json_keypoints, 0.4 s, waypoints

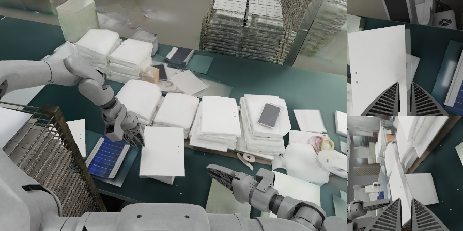R 340 -169 195, 66 65 -38, -26 -27 -93, 19. L 464 106 181, -2 -37 -93, 5 93 -37, 21. Camera -109 -4 982, 67 -3 -74, -1 -100 3
{"right": {"points": [261.4, -247.1, 239.7, 345.4, -163.5, 212.6, 335.1, -173.9, 176.5]}, "left": {"points": [466.8, 150.0, 292.7, 465.3, 124.8, 173.6, 463.4, 86.8, 188.7]}}

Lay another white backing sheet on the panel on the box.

{"right": {"points": [261.6, -247.3, 239.8, 345.6, -163.5, 213.0, 335.1, -174.2, 176.1]}, "left": {"points": [475.5, 162.7, 353.0, 474.3, 138.0, 233.7, 472.3, 99.2, 249.1]}}
